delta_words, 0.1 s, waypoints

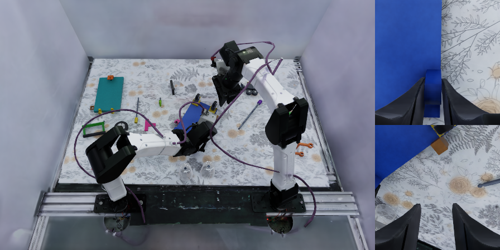R 143 776 566, -24 96 15, 89 16 43, 31. L 43 885 443, 26 71 65, 89 8 -44, 14. Camera 937, -1 86 50, 100 1 0

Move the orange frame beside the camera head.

R right 38 up 9 near 27 tipnear 4 cw 20 tipright 6 open 1 L right 20 up 2 away 8 tipnear 1 ccw 22 tipright 3 close 14
